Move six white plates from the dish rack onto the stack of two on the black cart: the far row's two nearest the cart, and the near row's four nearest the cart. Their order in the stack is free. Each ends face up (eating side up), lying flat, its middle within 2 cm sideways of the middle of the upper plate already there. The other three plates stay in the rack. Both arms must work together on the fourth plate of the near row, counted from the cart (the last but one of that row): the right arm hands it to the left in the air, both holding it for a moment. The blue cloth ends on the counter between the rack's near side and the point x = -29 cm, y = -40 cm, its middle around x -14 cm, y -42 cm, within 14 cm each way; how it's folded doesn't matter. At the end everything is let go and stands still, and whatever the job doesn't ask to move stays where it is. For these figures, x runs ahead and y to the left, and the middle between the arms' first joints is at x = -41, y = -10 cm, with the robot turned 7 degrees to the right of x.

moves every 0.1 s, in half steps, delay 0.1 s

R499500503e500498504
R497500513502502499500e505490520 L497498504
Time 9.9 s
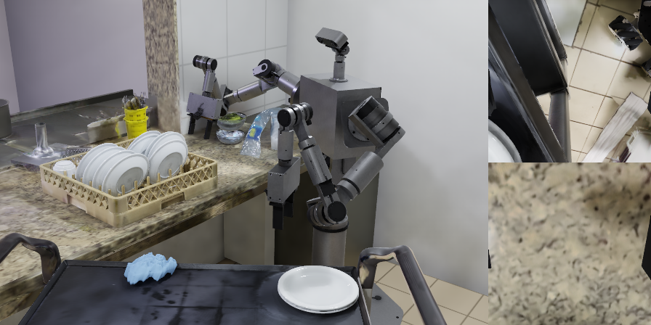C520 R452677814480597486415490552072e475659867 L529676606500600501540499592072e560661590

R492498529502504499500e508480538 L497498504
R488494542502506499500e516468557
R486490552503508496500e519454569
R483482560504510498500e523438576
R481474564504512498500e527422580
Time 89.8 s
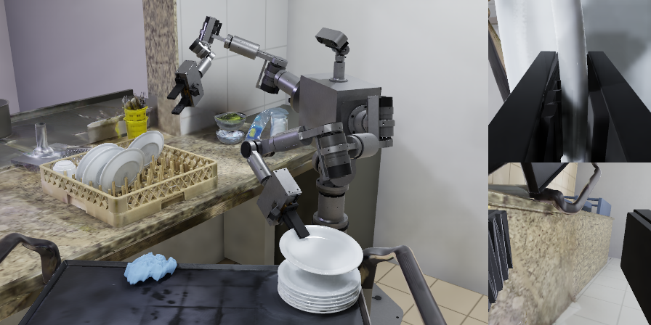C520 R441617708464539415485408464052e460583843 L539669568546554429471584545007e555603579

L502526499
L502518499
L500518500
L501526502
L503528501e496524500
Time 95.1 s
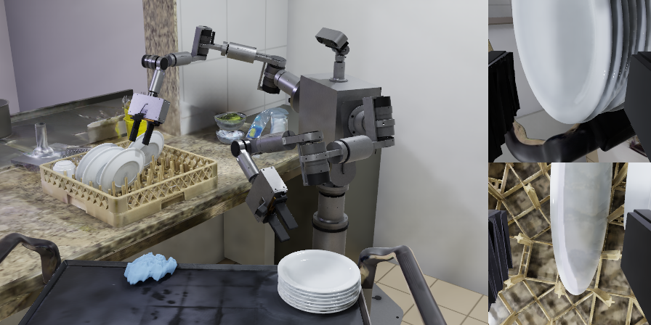C520 R404660736473588460414496550045e456592830 L531672580545554429471584545049e544611587

R494520492495494496495
R494520492
R495522489
R495522489
R495520491
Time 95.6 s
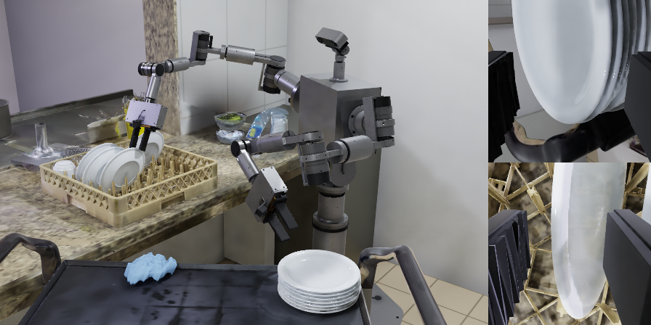C520 R402665734476587457412499547035e455597828 L531672580545554429471584545049e544611587

R496518493
R496516493
R496516493
R497514495
R497512495
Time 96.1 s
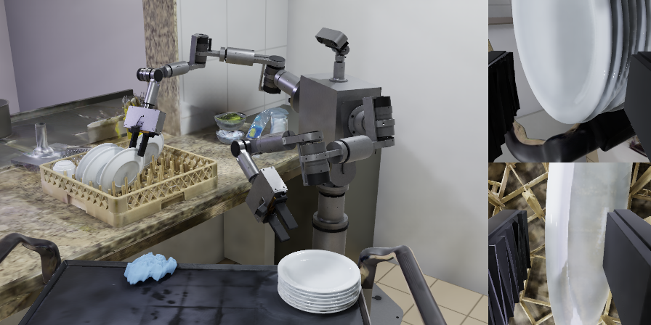C520 R401670732476587457412499547035e454599825 L531672580545554429471584545049e544611587

R497510495
R498510496
R499506498500500500466
R500500500500500500466
R500500500500500500493
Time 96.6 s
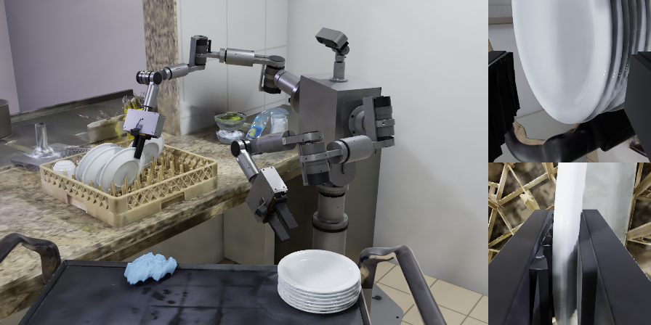C520 R401672730476587457412499547008e454600824 L531672580545554429471584545049e544611587

R500500500500500500493
R500500500500500500493
hold
R502488499
R504476498
R504472495
R502478495
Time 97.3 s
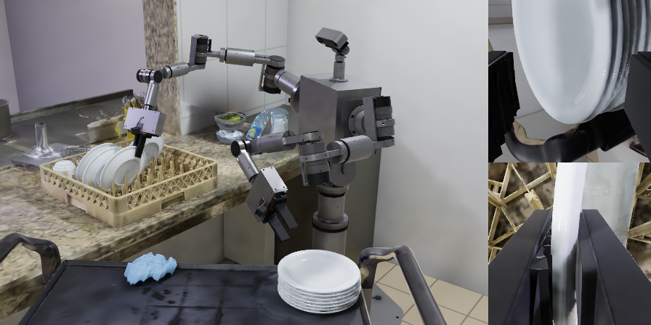C520 R402670730476588458412499547008e454599823 L531672580545554429471584545049e544611587

R501490497
hold
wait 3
R505476488e503488492
R522416460497500508493e513458478
R541352434494502514493e525426469
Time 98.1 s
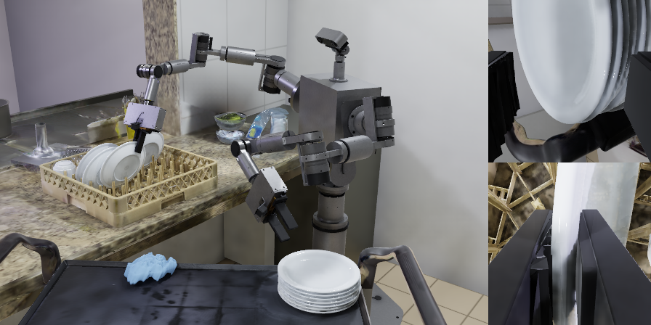C520 R402663729475587458412498548008e456596822 L531672580545554429471584545049e544611587

R557322431495502516493e536412466
R555334445493502517493e539418471
R539388467495502512493e529444486
R517458489e512478494
R501492497
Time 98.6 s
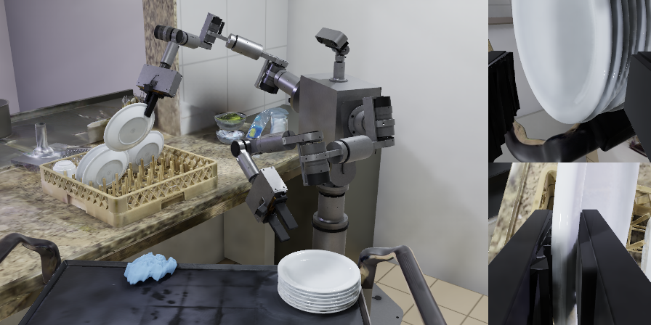C520 R415627715465582454414490550008e463578815 L531672580545554429471584545049e544611587

hold
hold
hold
R500500500500494504493e498500505
R499504498504482516493e495506516
R500506496506468529493e489512526
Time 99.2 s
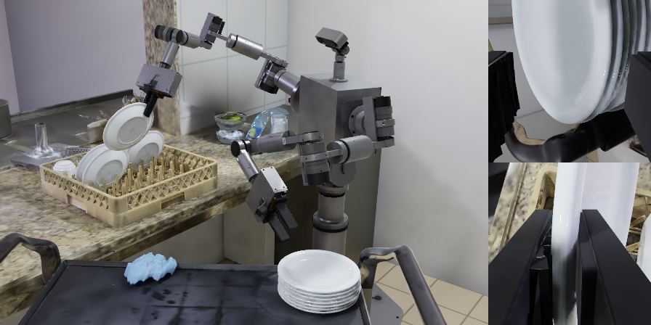C520 R415627715463581454412486546008e463579817 L531672580545554429471584545049e544611587

R506504490507456541493e485516537
R514500488510446551493e484520544
R526494485509438558494e483522551
R542486485508434565494e486522556
R556478487508434568494e490522559
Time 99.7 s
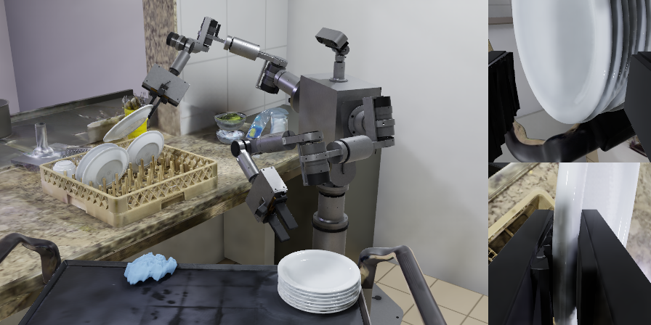C520 R419626711455565438419442498007e459583827 L531672580545554429471584545049e544611587

R567472491505440567494e492520556
R573470494503446563493e497516551
R573476499503454555493e499512543
R559482501500466540493e499510534
R535490502498480523493e501506520
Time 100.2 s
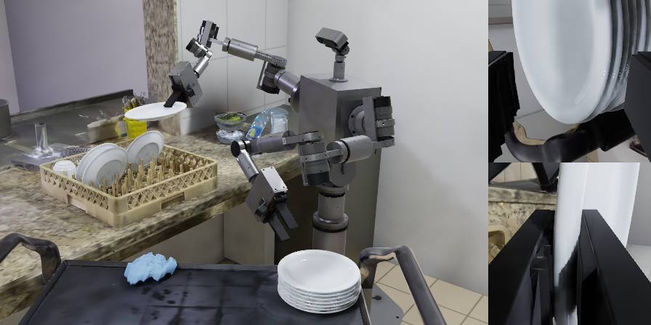C520 R438619708462542418476410465007e458587840 L531672580545554429471584545049e544611587

R510496502499494507493e499502507
hold
hold
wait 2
L496500502502502499500e500500500
L484502508505508502500e497498504
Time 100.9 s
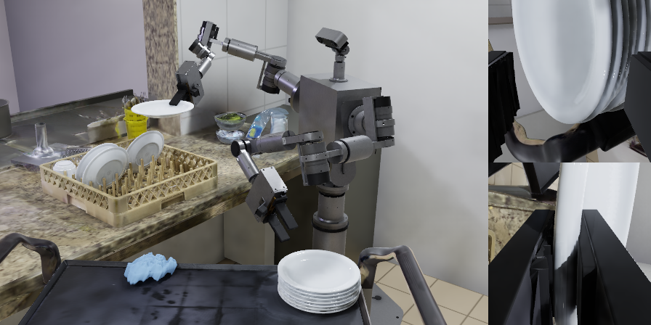C520 R441618708464539415484408464008e458588843 L531672581545554429471584545049e544611588

L468504516510518502500e494498505
L450502525514526502500e489500510
L436502537515534503500e487500514
L422500549518542504500e482498518
L412496560520548503500e481498521
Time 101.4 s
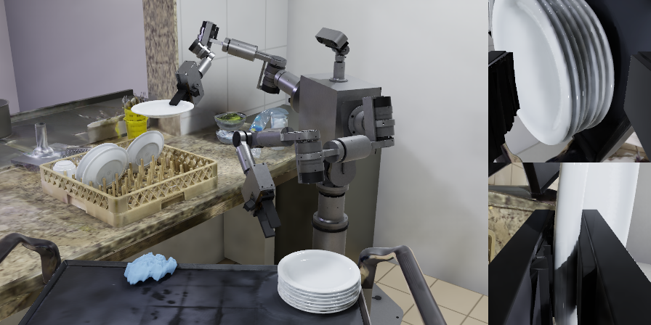C520 R441618708464539415484408464008e458588843 L518673587527563427482578561049e542610590

L405488573518554504500e480498523
L400480587516562505500e480498526
L400470598513566507500e478496527
L399460610511568508500e477496530
L402450621507570510500e478496531
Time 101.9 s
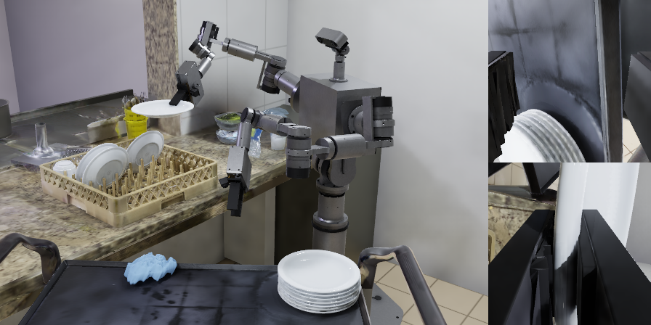C520 R441618708464539415484408464008e458588843 L491668610483574435520567572049e536610597

L413438629504572512500e480496531
L425426635500572513500e481498530
L435418636497570517500e482498531
L448412636495568521500e482496531
L461406632491564522500e484496531
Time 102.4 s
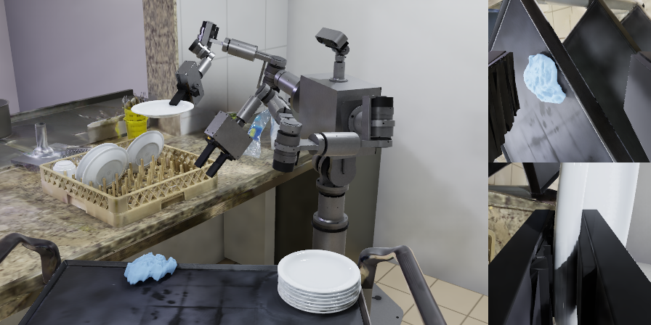C520 R441618708464539415484408464008e458588843 L469649646438569464554572545049e531609605

L476404624489558523500e485496532
L489406615489552523500e486496530
L498410602489546523500e487498527
L504416588489538523500e489498523
L508428572490532521500e490498521
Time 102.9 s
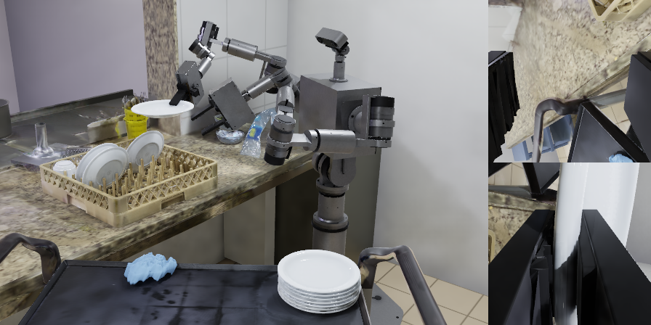C520 R441618708464539415484408464008e458588843 L464623677414550496550586508049e527608613

L511442557493524517500e494498514
L511460539496516513500e496498511
L506476521497510508500e498500505
L501492506e498502501
hold
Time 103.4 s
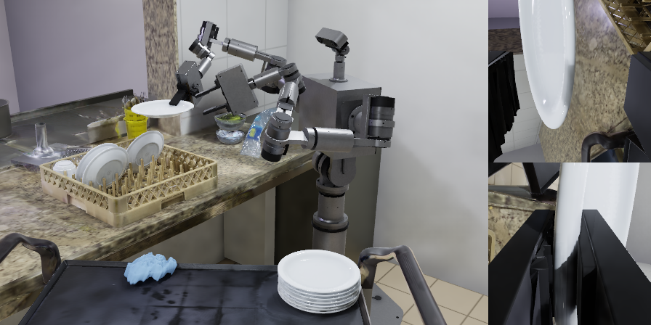C520 R441618708464539415484408464008e458588843 L466612689409539510539592496049e526608616

hold
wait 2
L480506505e499504503
L439522513499500498500e496514506
L409536510496500497500e497520508
L425532502e498516505
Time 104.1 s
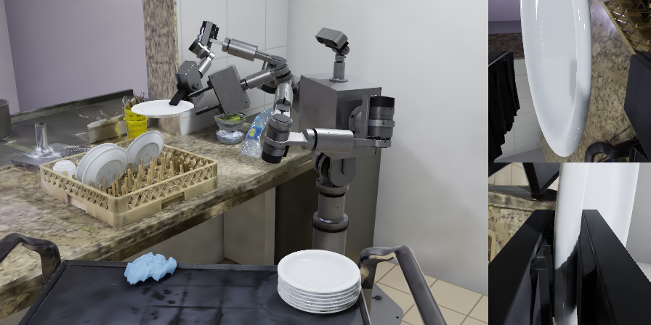C520 R441618708464539415484408464008e458588843 L457613691409539511539592495049e525609617

L467516497e499508503
L495502498
hold
hold
hold
L499500498498500501460
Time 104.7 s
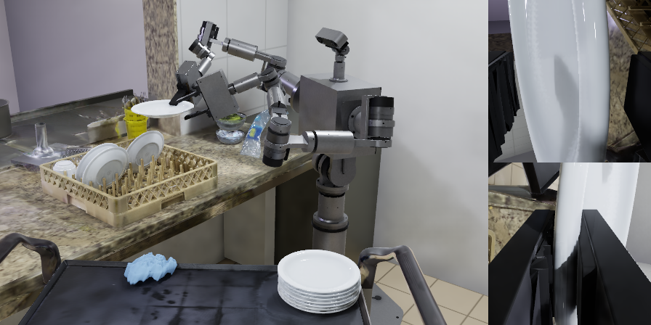C520 R441618708464539415484408464008e458588843 L450617691409540510540592494049e525611617

L500500500498500501460
L500500500500500500477
L500500500500500500487
L500500500497500499494
L500500500497500499494
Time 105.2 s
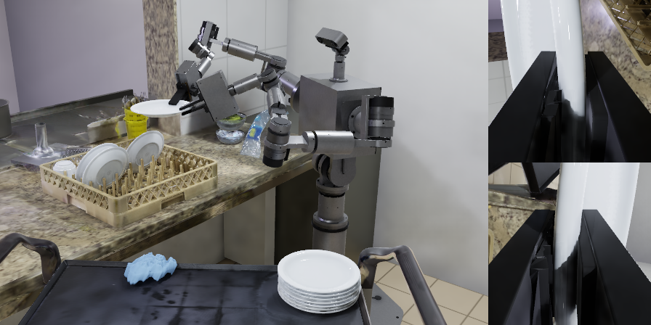C520 R441617708464539415485408464008e458588843 L450618691409541509540591495007e525611617

L500498500498500501494
hold
hold
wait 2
R500500500500500500540
R500502500500500500540
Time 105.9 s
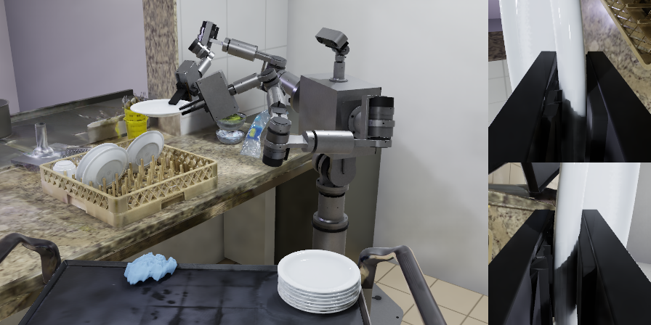C520 R441617708464539415485408464018e458588843 L450618691409541509540591493007e525611618

R500500500500500500523
R500500500500500500505
hold
hold
hold
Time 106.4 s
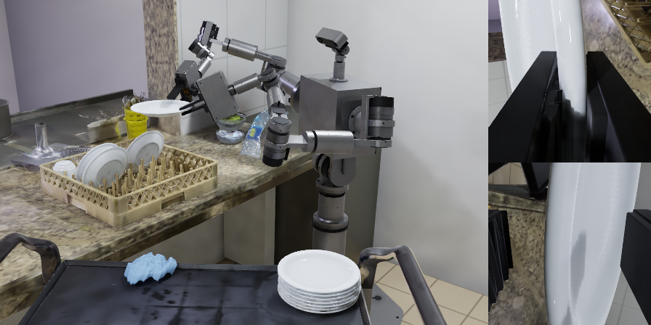C520 R441617708464539415485408464051e458588843 L450618691409541509540591493007e525611617

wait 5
L500506496502498499494e501500497
L497516481502494495494e503498492
L497532459504486489494e506496486
L499546440507478487494e508494480
L500558421508472485494e511492474
L507568402509464482494e514490470
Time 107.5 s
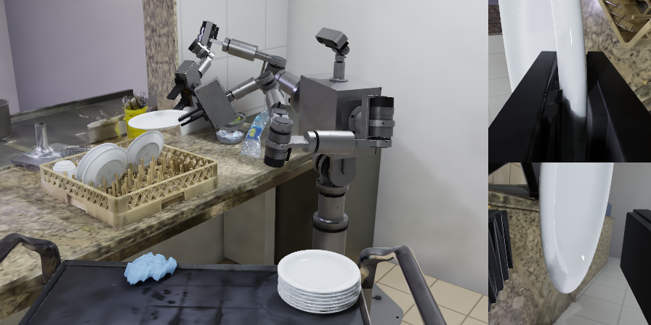C520 R441617708464539415485408464051e458588843 L450626680412548499548588503007e526610614

L513576384510456479494e517488467
L523580369510450479494e519488463
L537580356510444479494e522486460
L550578347509440482494e526486458
L565572341506434486494e527486457
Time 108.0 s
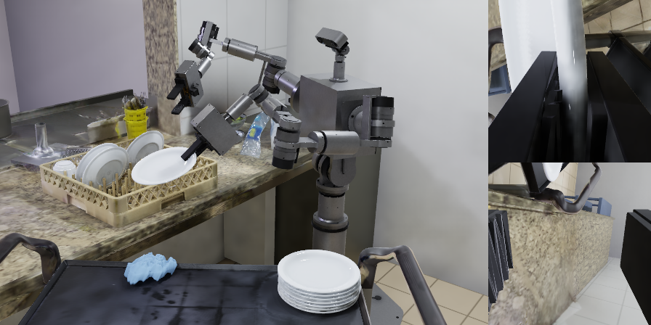C520 R441617708464539415485408464051e458588843 L458648646432565467554575538007e532607604

L583568337503430485494e530486458
L596560341503428487494e532488457
L609550348500428491494e535490458
L621540358494428492494e536490460
L629530369489428492494e535490462
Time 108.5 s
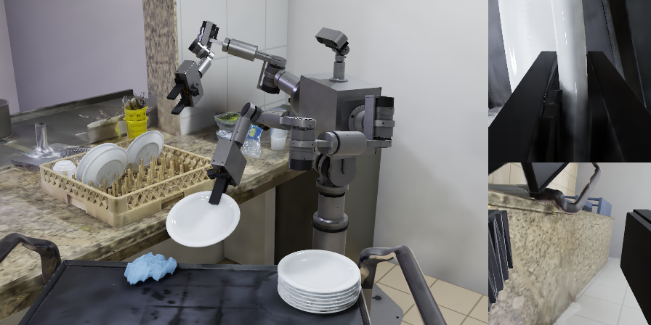C520 R441617708464539415485408464051e458588843 L484664603475572435523570568007e540603593

L633520386490432494494e537490463
L630510403487438496494e538492465
L626502416484442495494e534494469
L618498431484448495494e533494472
L604494449485456497494e528494477
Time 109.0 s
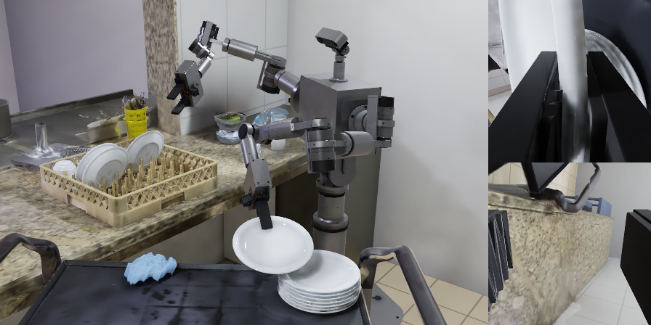C520 R441617708464539415485408464051e458588843 L519667576522563425485578561007e549601584

L590492461487462496494e526496480
L570492471488470495494e520498486
L551494481492478497494e513498491
L529496490495488498494e508498494
L510498497e502500499
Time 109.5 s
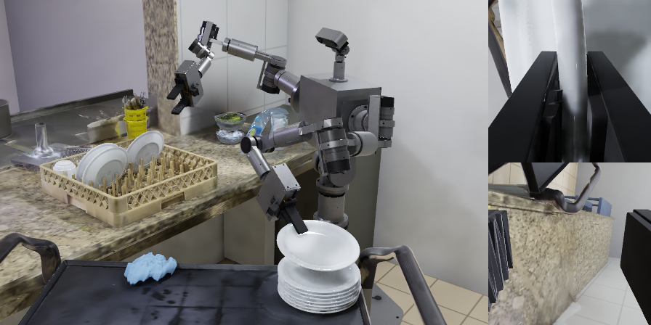C520 R441617708464539415485408464051e458588843 L538665568545554429472584546007e555600580

hold
hold
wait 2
L502512499
L502524499
L502528499
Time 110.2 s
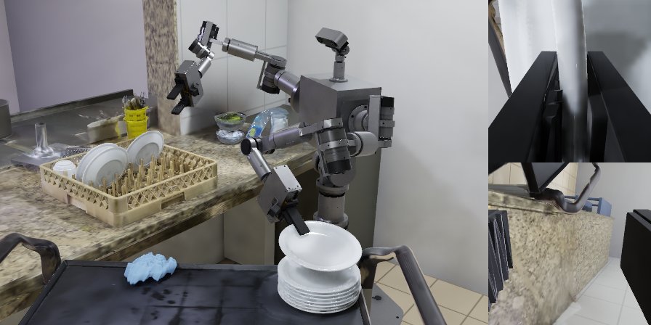C520 R441617708464539415485408464051e458588843 L539667568546553429471585545007e555601580

L502528499
L502518499
L502518499
L502524499
L502526499e500524496
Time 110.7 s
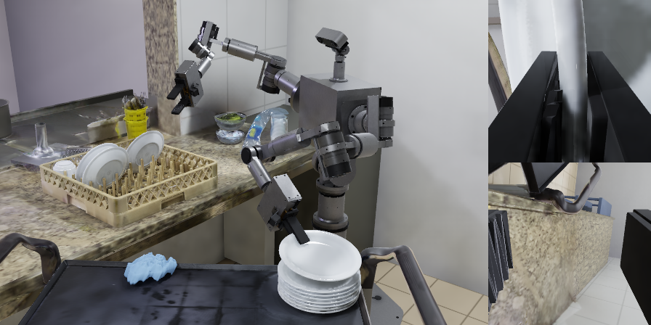C520 R441617708464539415485408464051e458588843 L539673567546553429471585545007e553603580

L504528500e500526496
L504522500
L502512499
L500510500
L502502499502500499516
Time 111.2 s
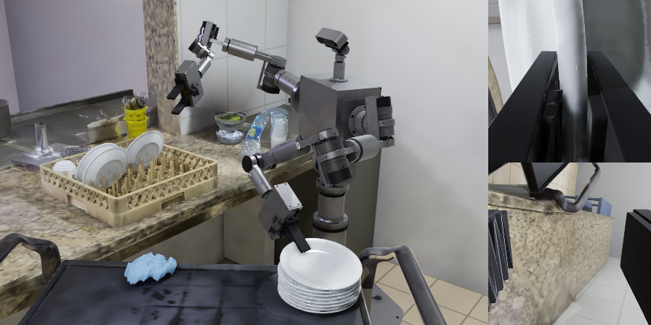C520 R441617708464539415485408464051e458588843 L540678567546553429471585545007e553607580

L503494496502500499516
L498496501513500507500
L495502507523500515500
L496502509525500519500
L496502509527500518500e556494469
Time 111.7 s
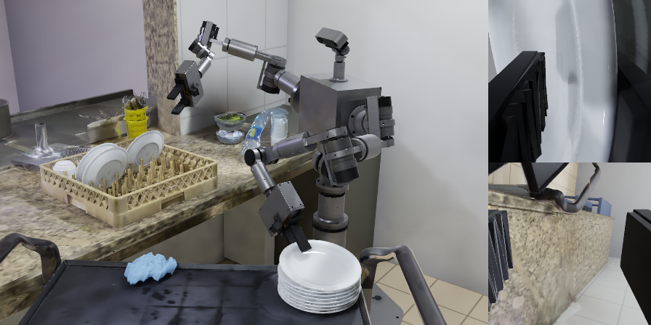C520 R441617708464539415485408464051e458588843 L539679568542564435465577554023e558605577

L491498513515500508500e524504486
L489500519
L488502517
L488500517
L488500520
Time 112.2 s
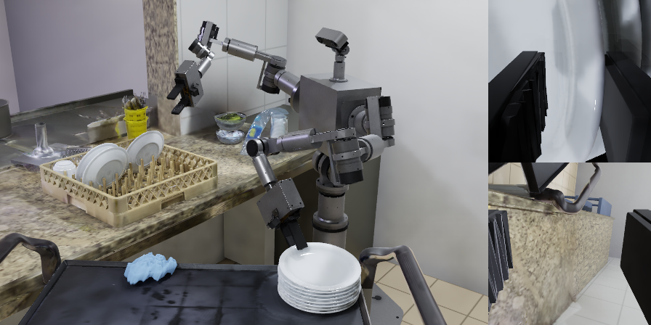C520 R441617708464539415485408464051e458588843 L537679572538572442462570561023e561605575

L488500517
L491490513494500496540
L492482515487500493540
L490480516487502493522e464514523
L489482514490502494509e472514519
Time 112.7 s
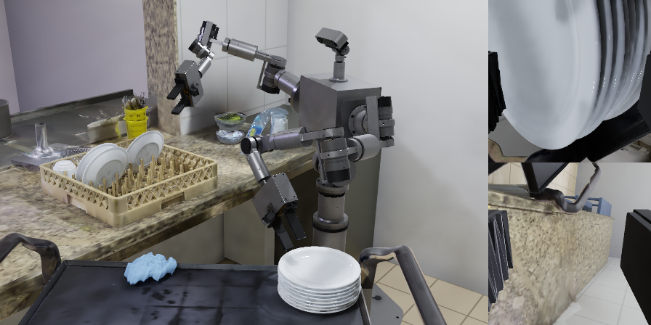C520 R441617708464539415485408464051e458588843 L534676576540567437464575556066e555606579

L491484513489500492500
L491480513487500491500
L490480516487500493500
L491482513490500494500
L495490507495500496500
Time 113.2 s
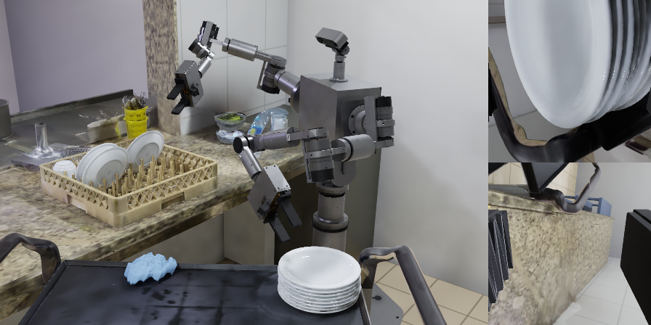C520 R441617708464539415485408464051e458588843 L532670579545556430470583547071e547608585

hold
hold
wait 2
L494504501501502502500e498502501
L477510503504508503500e496506505
L456516507507514505500e490512507
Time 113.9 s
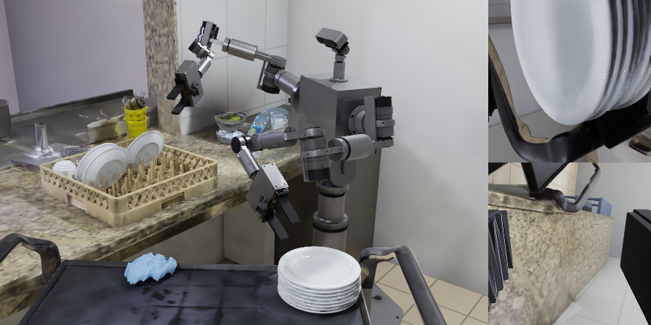C520 R441617708464539415485408464051e458588843 L530670580544555429471583547071e545608587

L434524511511518508500e488520511
L416528516512524510500e483526515
L403528520512530510500e482532518
L389528525513534512500e481538521
L382528528513538512500e482542522
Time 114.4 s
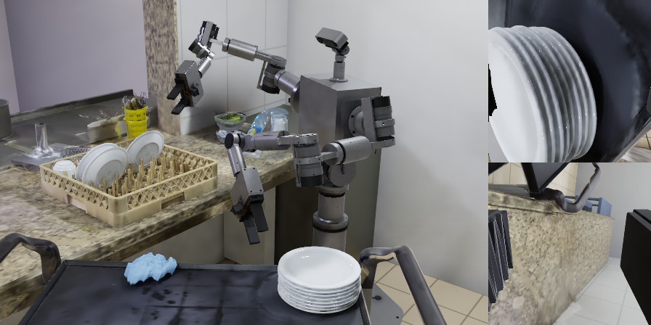C520 R441617708464539415485408464051e458588843 L508676584522566428477575561071e541615591

L379522530510540511500e483546524
L380518529505540511500e484550526
L384514528502540508500e487552527
L391510524499538507500e489556528
L401508521496536505500e494558528
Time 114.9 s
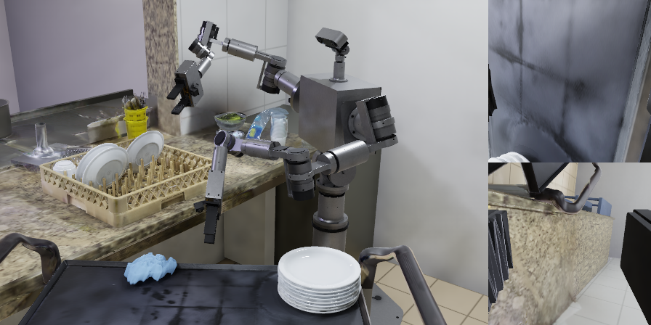C520 R441617708464539415485408464051e458588843 L474681591487570430497570571071e537627597

L413506515492534502500e497556529
L426506509489532501500e500554527
L440508501487528497500e504552525
L452510498487522496500e504548525
L462512495487518496500e506544524
